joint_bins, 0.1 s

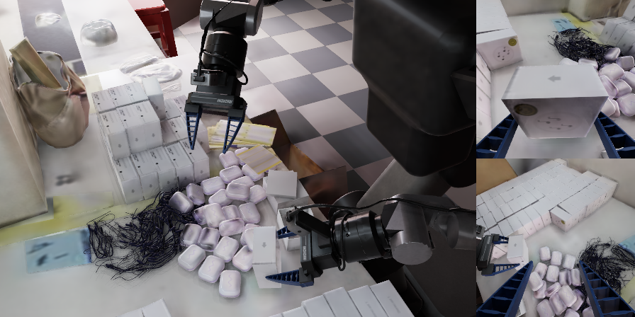R joints -58 -72 49 -120 102 -42 99, 425 -47 293, 38 65 -65, 82 -57 -9, 65. L joints 19 29 -22 -126 -164 -28 -97, 344 130 107, 79 -38 -49, -38 -92 10, 87. Camera 583 626 871, -23 -71 -67, -95 31 0

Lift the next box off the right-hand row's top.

128 128 128 128 128 128 128 166 136 127 129 125 122 128 131 211
